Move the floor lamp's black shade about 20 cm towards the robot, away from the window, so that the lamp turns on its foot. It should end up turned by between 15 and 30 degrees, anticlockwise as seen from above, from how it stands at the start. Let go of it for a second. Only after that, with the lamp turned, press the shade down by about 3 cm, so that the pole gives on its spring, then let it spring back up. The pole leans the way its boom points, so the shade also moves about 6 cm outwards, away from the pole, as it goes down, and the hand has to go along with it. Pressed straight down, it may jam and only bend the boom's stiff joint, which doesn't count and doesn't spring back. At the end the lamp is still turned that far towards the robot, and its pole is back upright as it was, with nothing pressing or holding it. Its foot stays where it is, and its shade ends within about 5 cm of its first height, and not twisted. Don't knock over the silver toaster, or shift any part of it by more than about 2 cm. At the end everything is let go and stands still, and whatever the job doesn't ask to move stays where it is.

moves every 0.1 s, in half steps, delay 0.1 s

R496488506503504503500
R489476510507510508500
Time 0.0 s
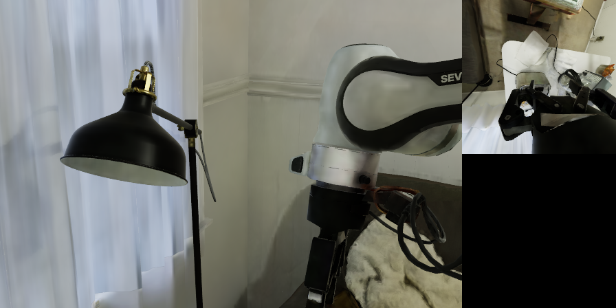C516 R526607411484596478467474409088e627533346

R479454520511518515500
R474434524516526522500
R471416527520532527500
R469408527523534530500
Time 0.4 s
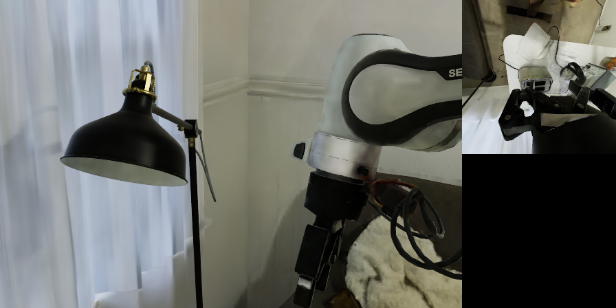C516 R523602415476596485462477410088e629533345

R471406527524536532500
R471410527525536532500
R473412526525538530500
R474414528525538530500
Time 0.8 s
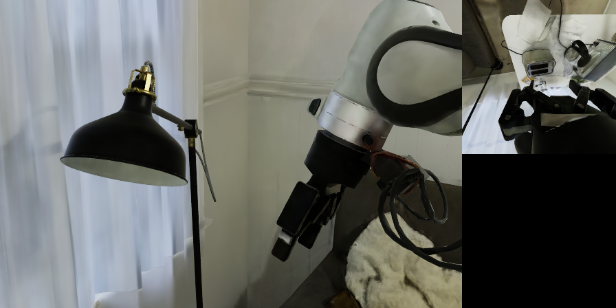C516 R517588420459591502451480415088e634534340

R474414530525538530500
R475416532525538530500
R475416534524538528500
R475416534524538528500
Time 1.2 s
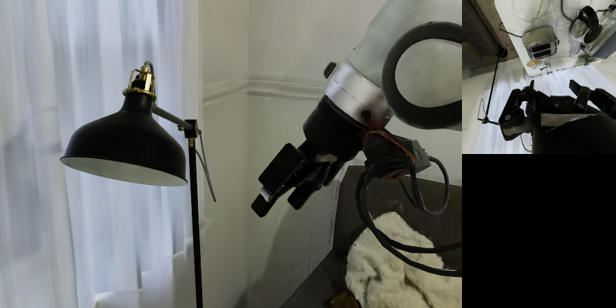C516 R511575425448582521439481423088e637535335

R474416534524538528500
R474416536525538530500
R474416536525538530500
R474414536525538530500
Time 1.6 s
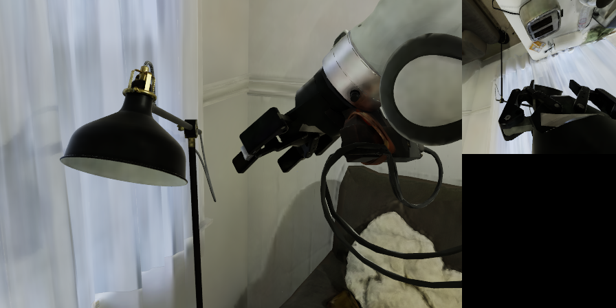C516 R506561431441570541429480432088e635535331

R474414536525538530500
R472414537525538530500
R474424534522532526500
R474432534518528523500
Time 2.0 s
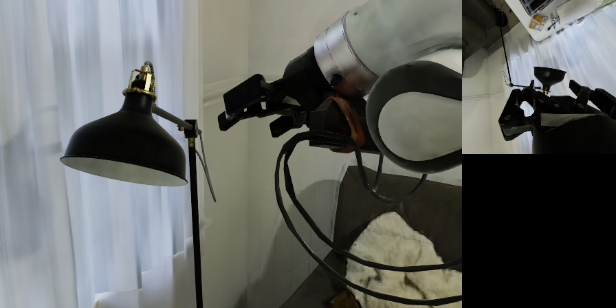C516 R502549435441554560421476443088e629535325

R478448529512522517500
R483458525508516512500
R487470517504510507500
R490478514504506505500
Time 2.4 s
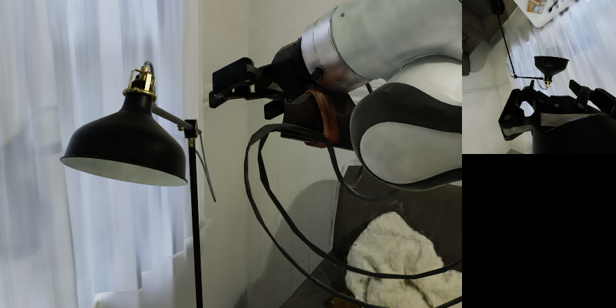C516 R499543438443545569418473450088e624536321

R493482511
R492486509
R492488507
R492488507
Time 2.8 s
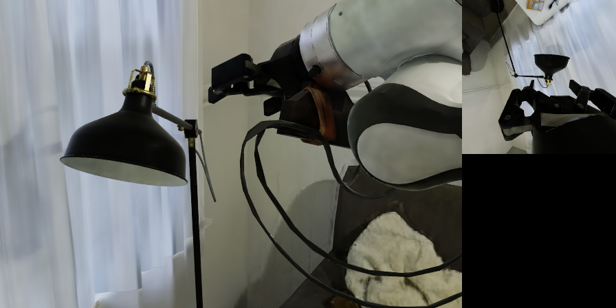C516 R499542439444544570417472451088e623535321

R492490507
R496492506
R497496503
hold
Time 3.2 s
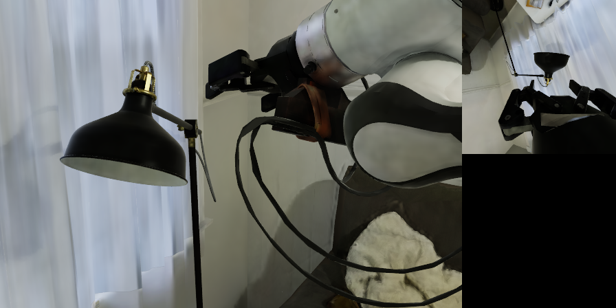C516 R498540440444543570417472451088e622535322

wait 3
R489500512
R479502526497500499500
R460504550496500499500
R445506567494498500500
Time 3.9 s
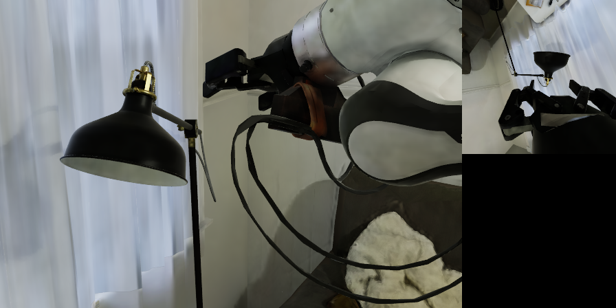C516 R497540441444544571417472451088e620535324

R447506562494498500500
R441506569494498500500
R437504570494498500500
R436502566494498502500
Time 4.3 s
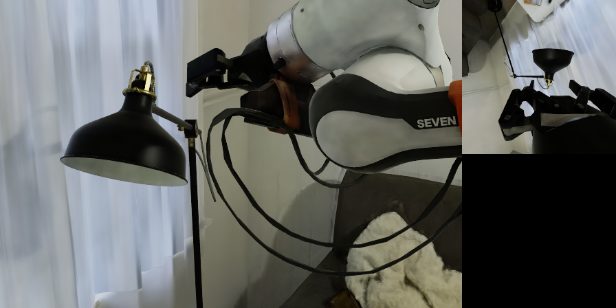C516 R490542450444546569417471452088e614533333

R433504571494498500500
R430508574492498501500
R435508569492498501500
R433512571491500499500
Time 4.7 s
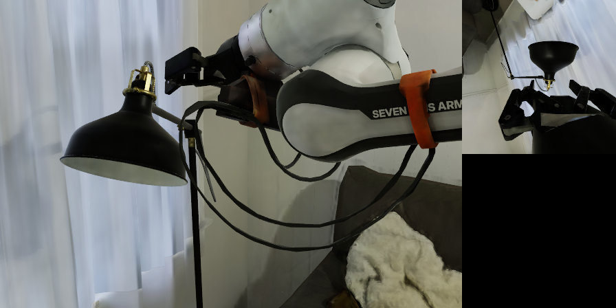C516 R482543460443546568418469452088e607533344

R431514572491500499500
R434512567491500499500
R432516567489498499500
R432520567489498498500
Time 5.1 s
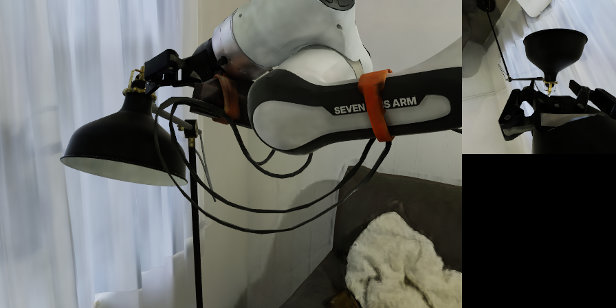C516 R474545470443548566418467453088e601535357

R435520562489498498500
R447514543490498497500
R450514532493498498500
R453514522493498498500
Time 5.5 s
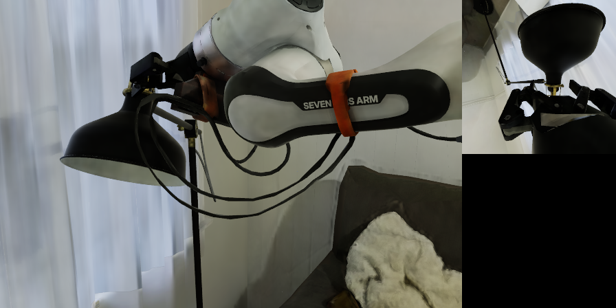C516 R467548480442551564418464455088e595539368

R457514517492498496500
R462514513494498496500
R468512511494498496500
R471510508495498497500
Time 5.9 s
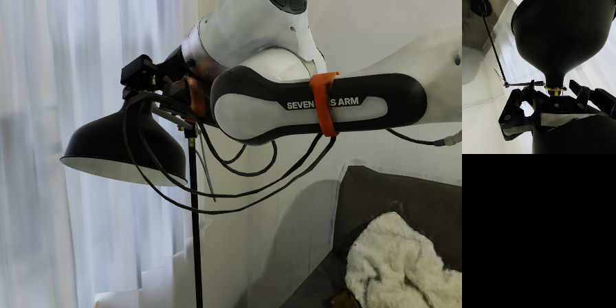C516 R463550484442552563419463455088e591542374

R472510505496498495500
R475512502496498495500
R477512499496498495500
R478512497496496495500
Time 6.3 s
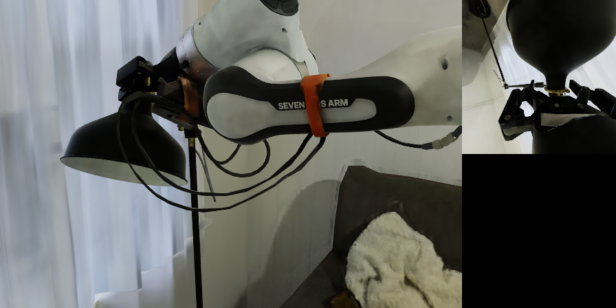C516 R461551487442553562419462456088e589544377

R482510496496498495500
R483508493498496494500
R484506491498496494500
R487504487498496494500
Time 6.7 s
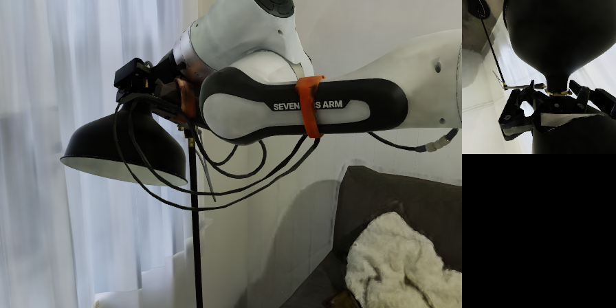C516 R460552488442553562419461457088e588545379

R487504486500496494500
R488504483500496494500
R488504483500496494500
R491504486500498494500
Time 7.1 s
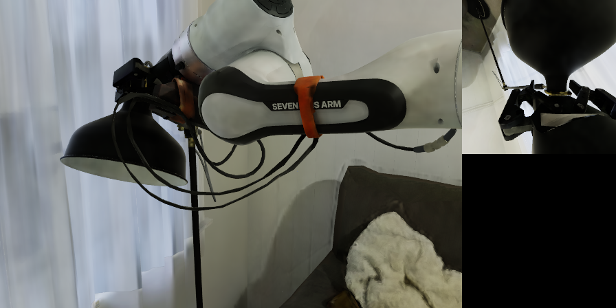C516 R459552488441553561419461456088e588546379

R496502493
hold
R501502504
R502502506
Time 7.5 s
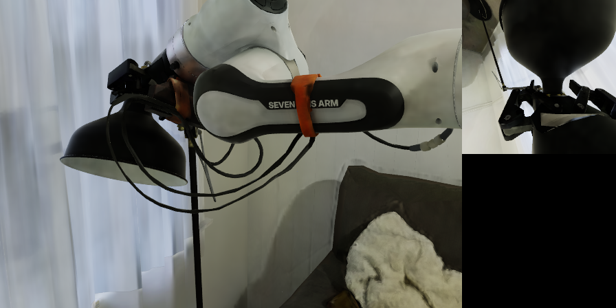C516 R458553486442555561418463456088e587546378

hold
hold
hold
hold
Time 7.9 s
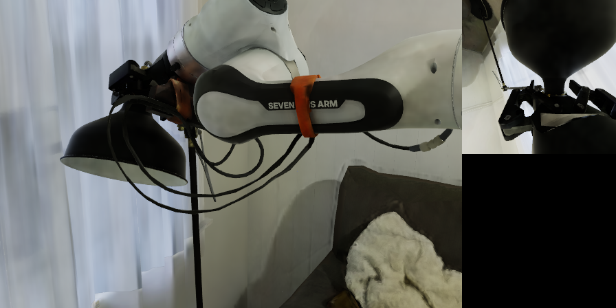C516 R458553487442555561418463456088e587546379

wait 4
R501498497500500500460
R499496498500500500460
R499496496500500500460
R499496496500500500460
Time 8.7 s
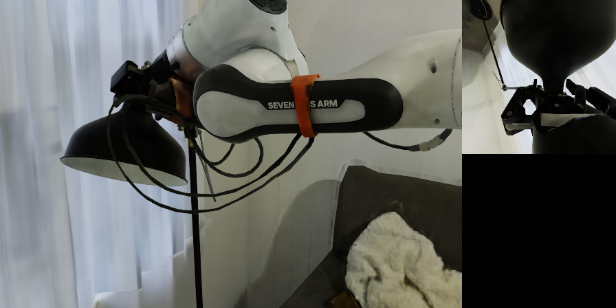C516 R458553487442555561418463456070e587546379

R499496496500500500460
R501498497498500501460
R501498497498500501460
R501498497498500501460
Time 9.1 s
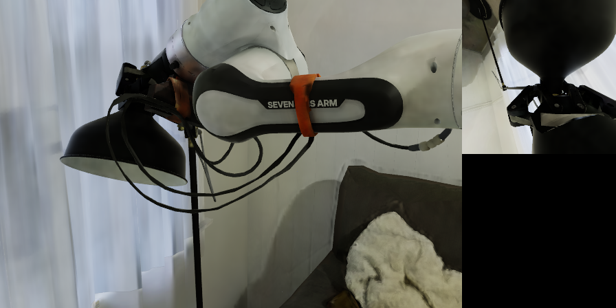C516 R458552486442554561418463455047e587546379

R514498497498496501460
R526498495498494501490
R554496492497488499490
R580498488499482498490
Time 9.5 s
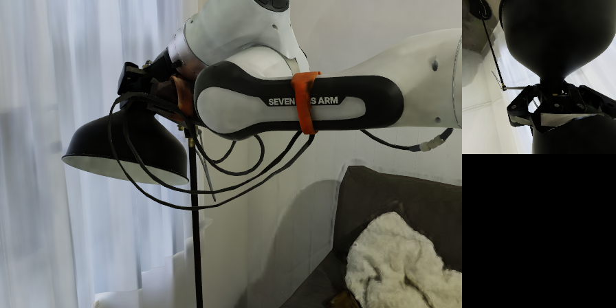C516 R459552487441555560419463455047e587545378

R575500483500484500490
R583504478502484499490
R588506472502482499490
R594506472502482499490
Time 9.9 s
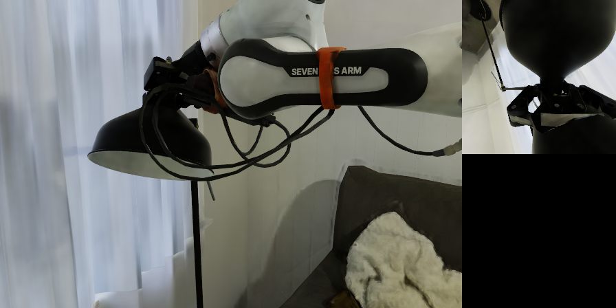C516 R469551489437556554423462449047e593542376

R602504478504480499490
R607504481504482499490
R604504482503482497490
R607504487503482497490
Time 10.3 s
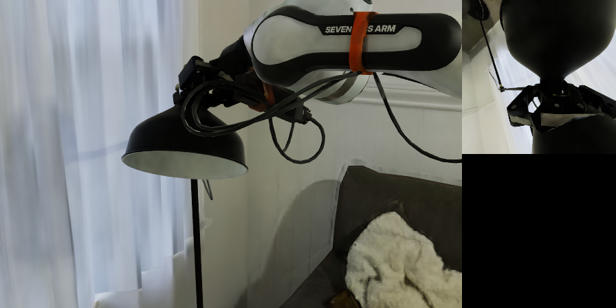C516 R481550488431555546430461440047e599538369

R604504490503482497490
R599502492503484497490
R580502492503488497490
R568502494503490497490
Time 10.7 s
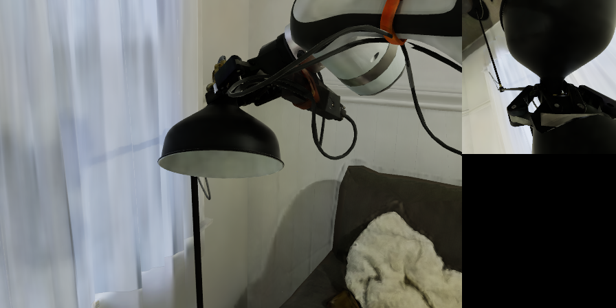C516 R494550489427556539436461434047e603536365

R559502493503492497490
R555502494503494497490
R551502493503494497490
R546502493503496497490
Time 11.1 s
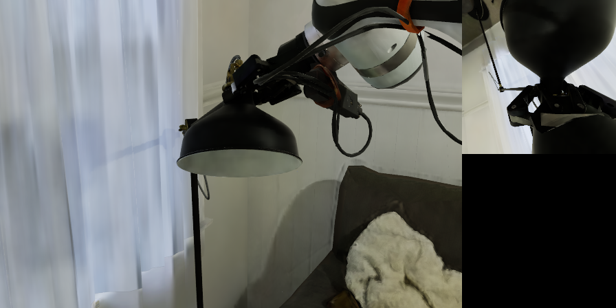C516 R500550490425556535439461431047e604535364

R540502493503496497490
R538502493503496497490
R538502493503496497490
R539500495503496497490
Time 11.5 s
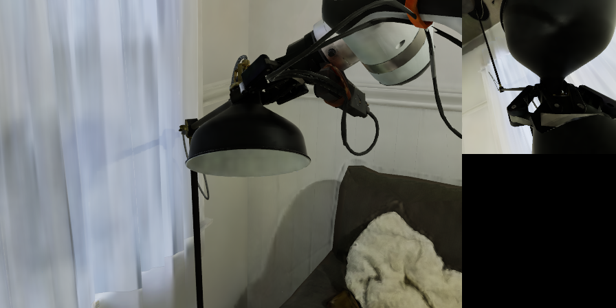C516 R503550490424556534440461430047e605535363

R534500495
R532500495
R528500495
R526500495
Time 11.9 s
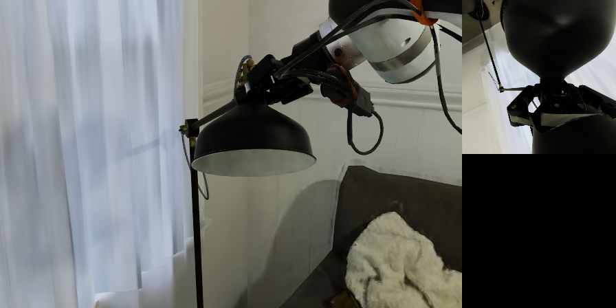C516 R505550490424556533441461429047e605535363

R525500494
R525500494
R523500494
R517500494
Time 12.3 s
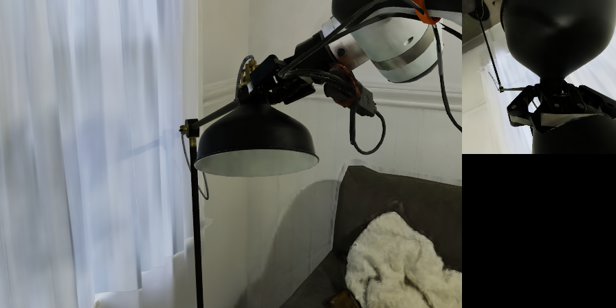C516 R507550490424556532442462428047e605535363

R513498496
R508496499
R508494504
R506494506
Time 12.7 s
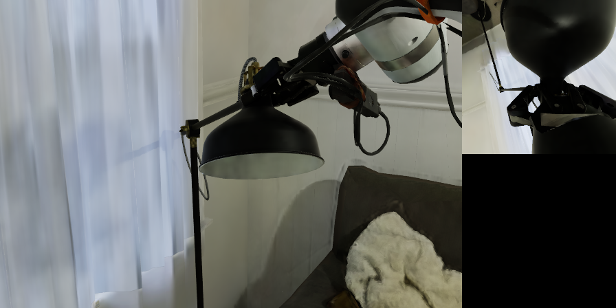C516 R508551489424557532442463427047e606534361

R505492509
R505492509
R505492509
R503492508
R502492506
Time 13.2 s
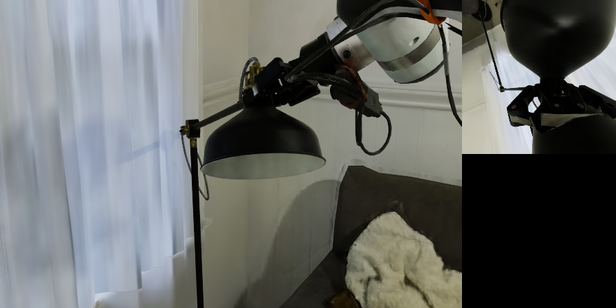C516 R508551489424557532442464427047e606534361

R500494506
R499494504
R499494503
R498494501
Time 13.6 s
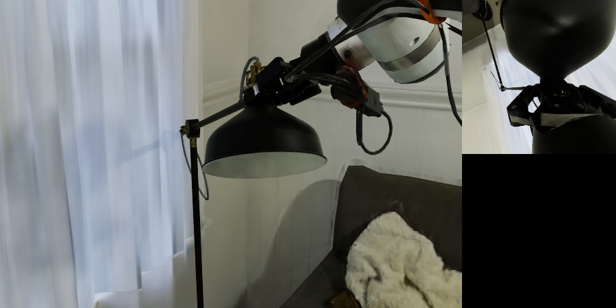C516 R509551490424557533441464427047e606534361

R496496499
R496496499
R495496497
R495496497
R495496497
R495496497
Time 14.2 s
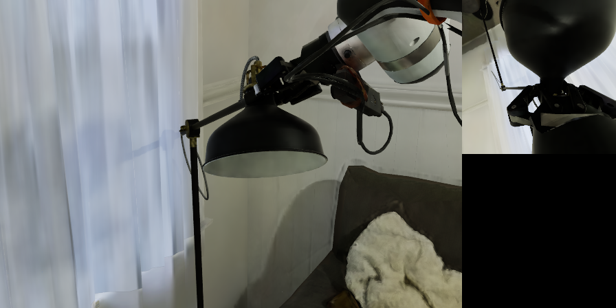C516 R509551490425557534441464428047e606534361

R495496497
R495496497498500501540
R495496497498500501540
R495496497498500501540
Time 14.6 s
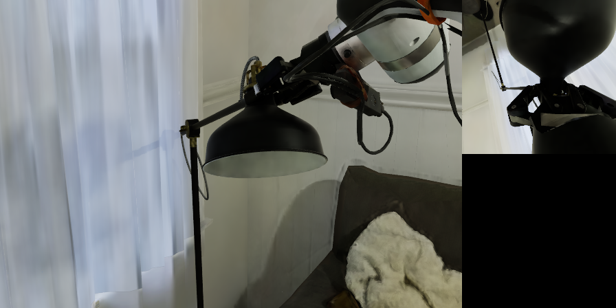C516 R509550490425556534440463429051e606534361

R494508496501494497534
R493528498501492496524
R492536503501492496515
R492540503501492496506
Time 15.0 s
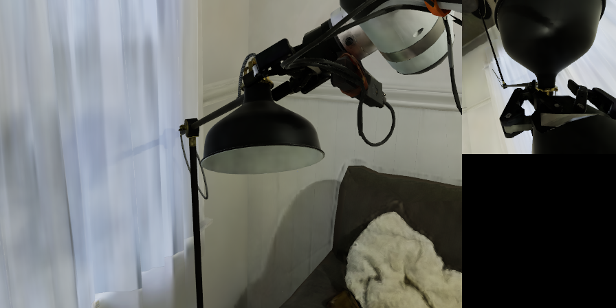C516 R509546489425555536439462430085e606534359

R494536502501492496500
R496526499501494497500
R497512499
R499500496
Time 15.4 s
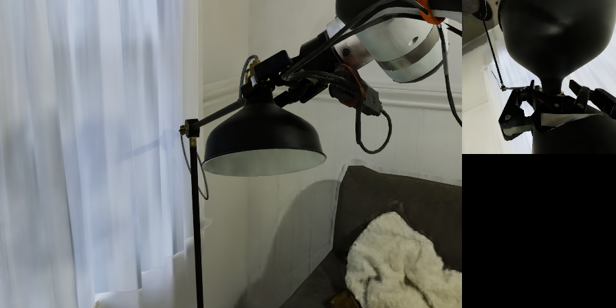C516 R508551490425557534441464428088e606534361

R501494496
R501492496
R503492495
R503494497
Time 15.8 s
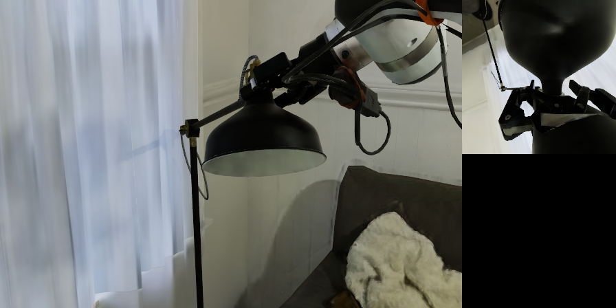C516 R508551490425557533441464428088e606535361

R503496497
R504498499
R504502499
R504502501
